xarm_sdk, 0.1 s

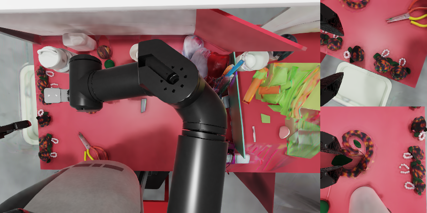R 273 112 74, -1 32 -95, 100 -1 -1, 24. L 147 375 146, -3 -5 -100, -33 94 -4, 78. Camera 296 -203 848, -10 4 -99, -1 -100 -4
right.set_servo_cartesian([273.2, 111.7, 73.6, -179.4, -18.9, 89.4])
right.set_gripper_position(221)
left.set_servo_cartesian([147.3, 375.5, 145.9, -177.8, -2.3, -161.1])
left.set_gripper_position(715)

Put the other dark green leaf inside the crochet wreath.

right.set_servo_cartesian([277.1, 114.7, 66.8, -181.4, -19.8, 99.5])
right.set_gripper_position(0)
left.set_gripper_position(718)
